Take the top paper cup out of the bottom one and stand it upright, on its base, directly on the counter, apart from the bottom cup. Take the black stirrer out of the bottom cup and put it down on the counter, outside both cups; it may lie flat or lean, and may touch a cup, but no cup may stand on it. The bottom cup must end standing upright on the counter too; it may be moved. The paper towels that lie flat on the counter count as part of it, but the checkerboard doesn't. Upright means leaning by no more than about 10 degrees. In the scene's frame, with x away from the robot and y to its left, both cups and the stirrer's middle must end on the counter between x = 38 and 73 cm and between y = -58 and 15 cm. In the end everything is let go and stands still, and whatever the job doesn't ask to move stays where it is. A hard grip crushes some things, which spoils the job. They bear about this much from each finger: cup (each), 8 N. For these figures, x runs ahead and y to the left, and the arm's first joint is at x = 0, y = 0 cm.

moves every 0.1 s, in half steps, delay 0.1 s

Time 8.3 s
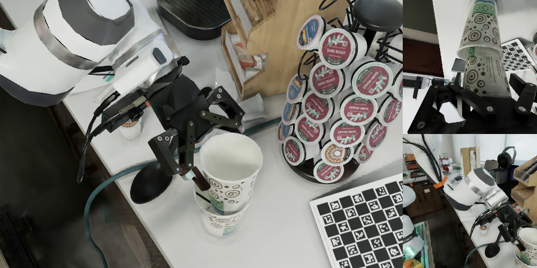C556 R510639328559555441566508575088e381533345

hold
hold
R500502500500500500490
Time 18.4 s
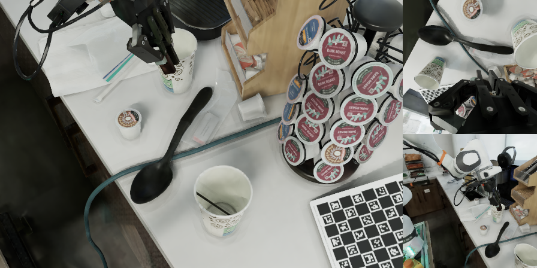C556 R487635376537591479522513597019e362528353

R518480429505474530500
R520486437507476530500
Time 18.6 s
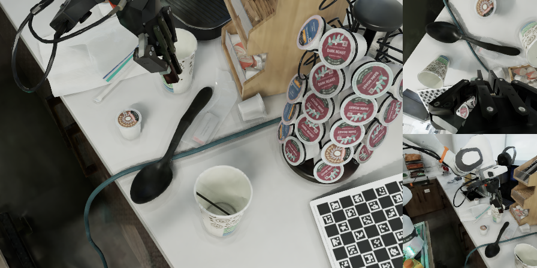C556 R488634370531593482516514598019e362528352

R528494435507476530500
R532502433509476532500
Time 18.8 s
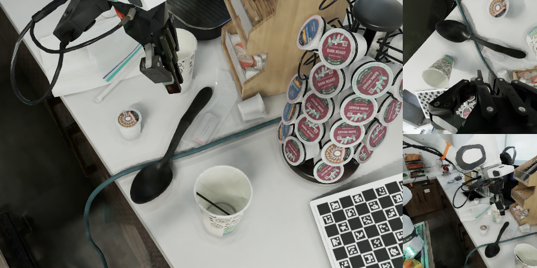C556 R489633363525595484510514599019e364528351

R534504437509476530500
R540508433509476530500
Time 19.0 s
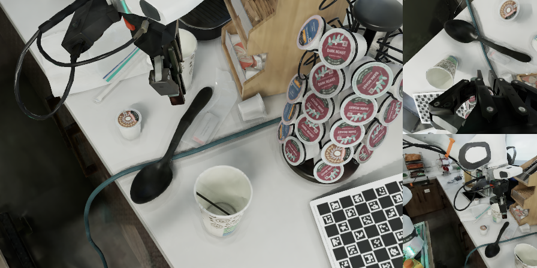C556 R491633358519597486504514599019e368529350

R542512427509476530500
R542512427509476530500
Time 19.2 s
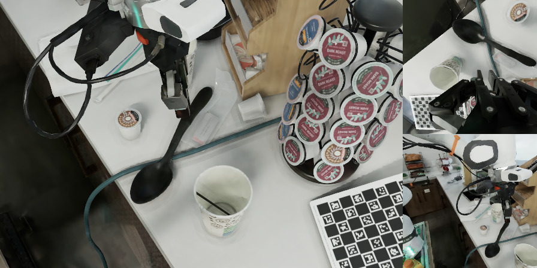C556 R493634352512598487498513599019e373530349

R544514425511476530500
R546514425511476530500
